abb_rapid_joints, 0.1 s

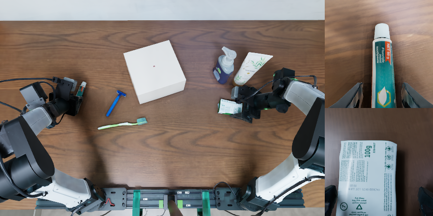R joints -18 112 64 -44 -37 -98, 334 -253 25, 15 58 -80, 98 -21 3, 77. L joints 28 104 47 -2 28 37, 370 371 22, 62 -17 -77, -27 -96 0, 40. Camera 65 33 788, 32 0 -95, 0 -100 0
T_ROB_R: MoveAbsJ [-17.7,112.1,64.0,-44.5,-37.3,-97.6], vmax, fine, tool0;
T_ROB_R: g_MoveTo 77.5;
T_ROB_L: MoveAbsJ [28.2,103.9,47.1,-2.1,27.6,37.3], vmax, fine, tool0;
T_ROB_L: g_MoveTo 39.6;

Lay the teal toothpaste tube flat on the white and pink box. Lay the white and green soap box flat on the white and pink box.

T_ROB_R: MoveAbsJ [-16.9,112.0,62.5,-43.8,-37.9,-96.0], vmax, fine, tool0;
T_ROB_R: g_MoveTo 71.3;
T_ROB_L: MoveAbsJ [27.8,104.0,47.3,-2.6,26.3,36.4], vmax, fine, tool0;
T_ROB_L: g_MoveTo 33.1;
